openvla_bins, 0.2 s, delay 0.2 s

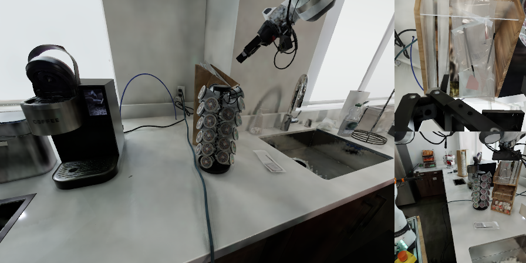R 177 -302 651, -68 55 48, -34 35 -87, 88. Camera 412, 4 -91 -41

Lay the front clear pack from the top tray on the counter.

128 128 128 128 128 128 255
